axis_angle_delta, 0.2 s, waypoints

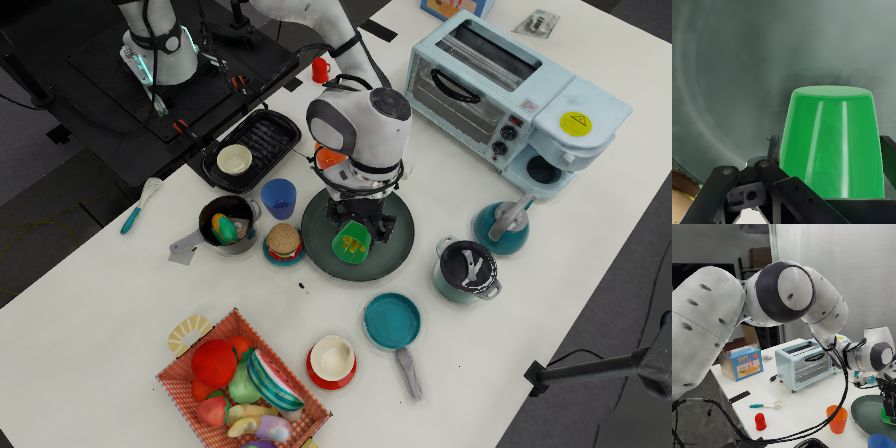R 706 -76 44, 5 -25 -97, 96 27 -2, 72. Camera 926 -401 880, -29 35 -89, 76 66 1

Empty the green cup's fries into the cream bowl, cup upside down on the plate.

position: 0.3 -0.9 -3.2; rotation: -0.94 -0.31 -0.11 13.3; gripper: 3.2
